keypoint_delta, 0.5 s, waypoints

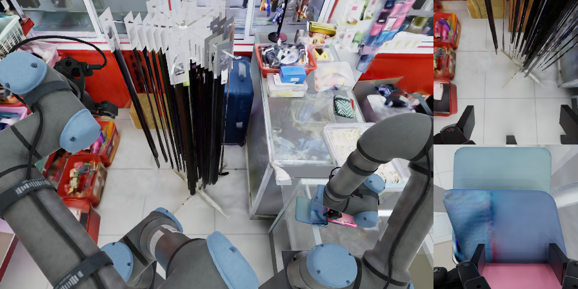R 533 1150 446, -23 97 6, 22 -1 98, 67. L -335 582 501, 1 89 45, 100 -2 1, 87. Camera 1196, 2 82 57, 100 -2 0

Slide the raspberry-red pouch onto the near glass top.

R559514486499501495501501504
